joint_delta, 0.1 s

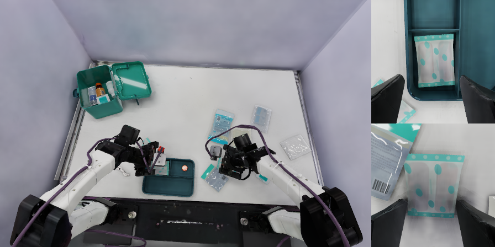R joints 23 87 41 -32 -18 -52, 217 -182 17, 6 36 -93, 98 -20 -2, 62. L joints -19 77 41 -39 40 67, 201 150 73, -2 -67 -74, -100 1 1, 72. Camera 49 10 866, 39 2 -92, 5 -100 0

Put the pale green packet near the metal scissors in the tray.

R497499494506501495495 L522495582453386357505
